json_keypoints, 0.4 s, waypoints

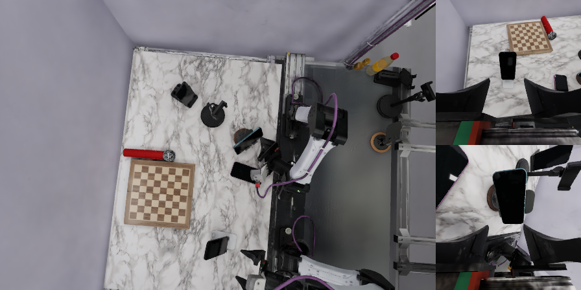R 147 -141 96, 68 -45 -59, 34 -52 79, 87. L 227 288 241, 92 -10 -38, -11 -99 -1, 87. Camera 333 -54 1054, 1 -8 -100, -100 -8 0
{"right": {"points": [65.8, -86.9, 165.8, 129.0, -112.7, 53.5, 165.0, -168.4, 137.5]}, "left": {"points": [116.1, 299.2, 286.3, 220.8, 234.6, 240.2, 232.3, 340.8, 241.3]}}

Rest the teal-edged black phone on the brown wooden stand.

{"right": {"points": [139.0, -34.6, 188.7, 159.6, -42.3, 59.1, 186.6, -130.8, 112.9]}, "left": {"points": [116.0, 299.2, 286.4, 220.8, 234.7, 240.3, 232.2, 340.8, 241.4]}}
